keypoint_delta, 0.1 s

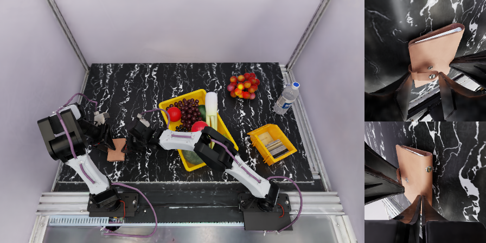R -273 935 402, -71 66 25, 69 73 1, 0. L -341 935 408, 51 86 -2, 86 -51 2, 39. Camera 963, -1 86 50, 100 1 0

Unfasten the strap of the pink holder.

R503510499505508498506507497 L483511500519474501551475503
